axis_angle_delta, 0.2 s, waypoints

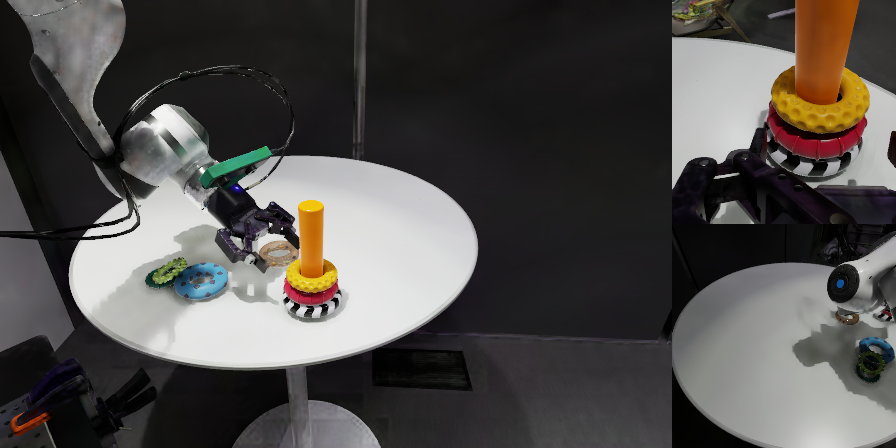R 544 22 75, 17 -86 -47, -98 -20 0, 88. Camera 186 -479 482, 61 63 -49, 72 -70 -1

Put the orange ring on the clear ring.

position: 0.5 -3.5 -1.0; rotation: -0.48 0.85 -0.23 0.1; gripper: 8.8
